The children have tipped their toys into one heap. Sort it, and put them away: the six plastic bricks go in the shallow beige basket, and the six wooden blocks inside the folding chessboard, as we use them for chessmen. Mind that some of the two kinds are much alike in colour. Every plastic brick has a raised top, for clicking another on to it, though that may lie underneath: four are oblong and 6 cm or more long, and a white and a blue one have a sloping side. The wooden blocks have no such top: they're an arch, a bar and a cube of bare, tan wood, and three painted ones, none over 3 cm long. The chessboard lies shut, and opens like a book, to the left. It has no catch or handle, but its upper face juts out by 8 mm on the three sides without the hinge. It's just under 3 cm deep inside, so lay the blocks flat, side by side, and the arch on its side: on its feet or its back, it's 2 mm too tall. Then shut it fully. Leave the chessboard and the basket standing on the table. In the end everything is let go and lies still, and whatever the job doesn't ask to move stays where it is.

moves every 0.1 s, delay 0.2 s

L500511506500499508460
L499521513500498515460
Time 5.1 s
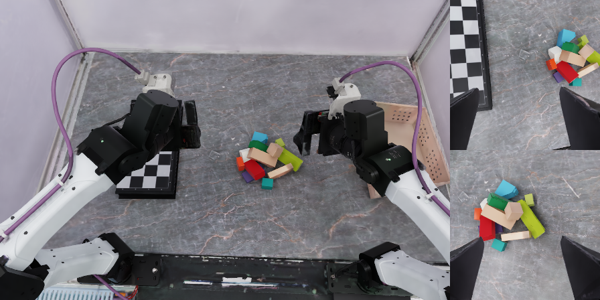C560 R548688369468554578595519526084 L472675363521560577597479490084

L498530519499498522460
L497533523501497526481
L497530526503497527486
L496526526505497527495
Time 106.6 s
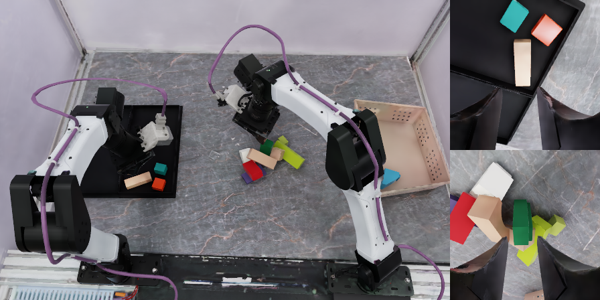C560 R521719386485598512548496588032 L438717361531594512537500407035

R502509498
R502508498
R501504499
hold
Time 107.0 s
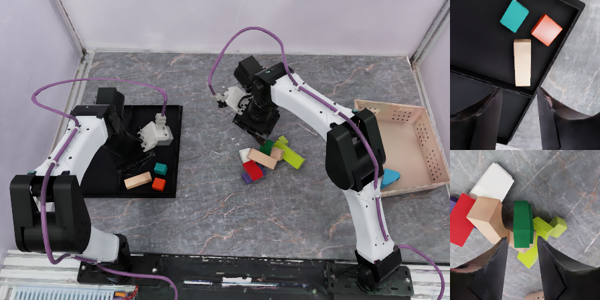C560 R521721385485598512548497588032 L438717361531594512537500407035

hold
hold
hold
hold
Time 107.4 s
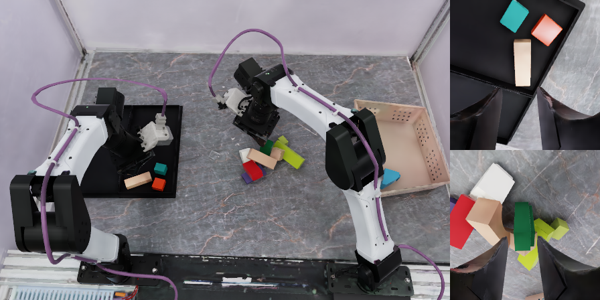C560 R521722385485598511548497588032 L438717361531594512537500407035

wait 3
R501504501
R502510501
R502515501
R501517502
R499516503
R498514505
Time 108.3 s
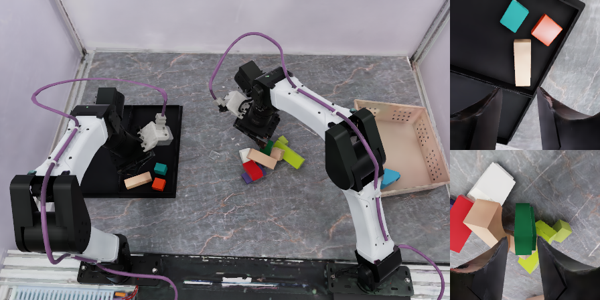C560 R522725385486598510548498588032 L438717361531594512537500407035

R498514504
R498510504
R499510503
R499511503
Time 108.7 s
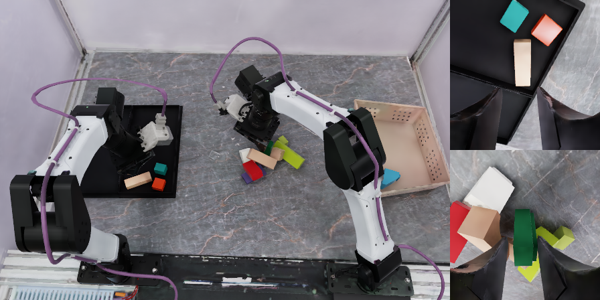C560 R522728385485598511548497588032 L438717361531594512537500407035

R500513502
R500513501
R500511501
R500508502
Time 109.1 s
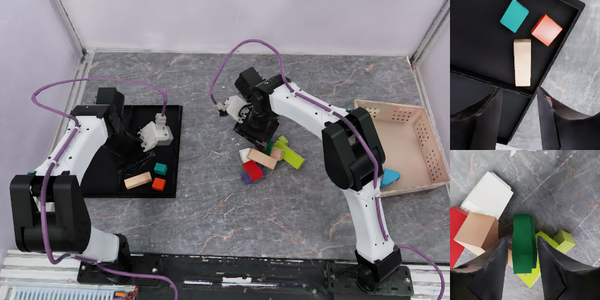C560 R522730385485598512548497588032 L438717361531594512537500407035

R500505502
R500504502
R500504501
R500504501
